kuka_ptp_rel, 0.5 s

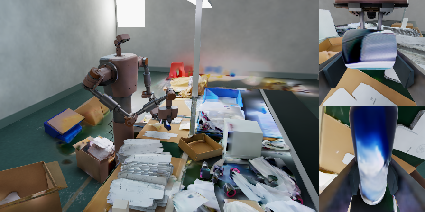R joints 140 -101 -106 -72 17 125 82, 433 -100 144, -11 14 -98, -81 -59 1, 28. L joints -88 -74 160 -105 57 20 -62, 380 -29 154, 59 -79 -18, -80 -60 0, 60. Camera 944 -1676 907, -32 88 -34, 94 34 0

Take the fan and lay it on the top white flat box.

R: PTP_REL {A1 0.02, A2 -0.02, A3 -0.13, A4 0.06, A5 -0.08, A6 0.07, A7 -0.11}
R: GRIP(0.0)
L: PTP_REL {A1 2.08, A2 0.59, A3 -1.55, A4 -1.67, A5 -1.75, A6 -1.21, A7 3.72}
L: GRIP(78.0)
